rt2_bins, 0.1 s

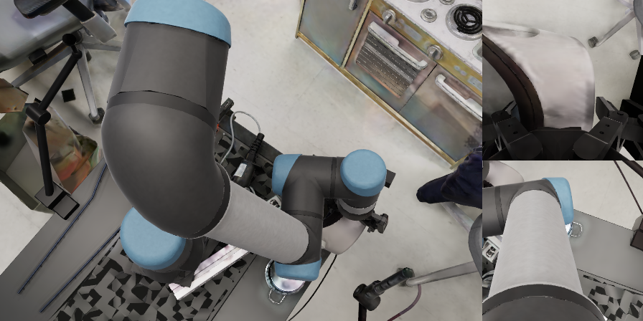R 377 175 72, 17 -5 -98, 95 -26 17, 85. Camera 188 -81 1073, -8 30 -95, 96 27 0

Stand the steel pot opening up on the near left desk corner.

0 125 125 139 136 128 128 117
